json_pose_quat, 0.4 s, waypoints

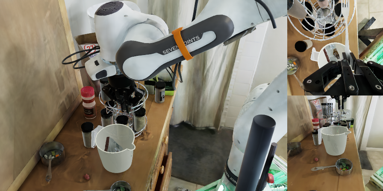R 277 271 218, 8 -12 -99, -74 -67 2, 11. Camera -395 567 797, 71 -38 -59, -47 -88 0
{"arm": {"position": [0.277, 0.271, 0.218], "rotation": [0.039, 0.911, -0.406, 0.060], "gripper": 0.011}}

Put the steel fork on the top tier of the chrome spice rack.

{"arm": {"position": [0.296, 0.262, 0.199], "rotation": [0.041, 0.907, -0.412, 0.082], "gripper": 0.000}}
